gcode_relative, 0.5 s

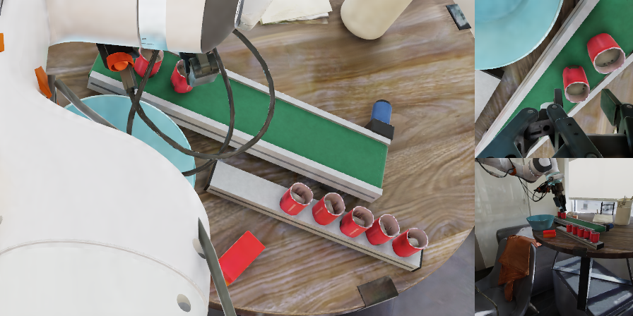R 719 -206 93, 6 -26 -96, 98 18 1, 47. Camera 298 0 711, 40 -34 -85, -14 -94 31

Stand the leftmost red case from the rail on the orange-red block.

G91 G1 X-44.6 Y-37.9 Z16.6 A5.5 B1.3 C0.1 S54.3
